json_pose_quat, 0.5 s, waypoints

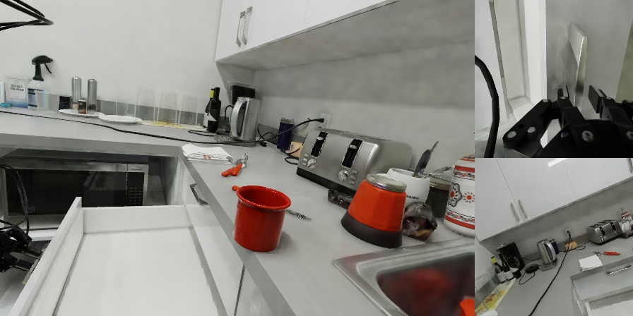R 468 238 -268, 57 -60 -56, -39 41 -83, 34. Camera 128 -400 222, 92 31 -23, 35 -92 16
{"arm": {"position": [0.468, 0.238, -0.268], "rotation": [0.175, -0.328, 0.820, -0.435], "gripper": 0.034}}

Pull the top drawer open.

{"arm": {"position": [0.454, 0.252, -0.157], "rotation": [0.186, -0.319, 0.802, -0.470]}}
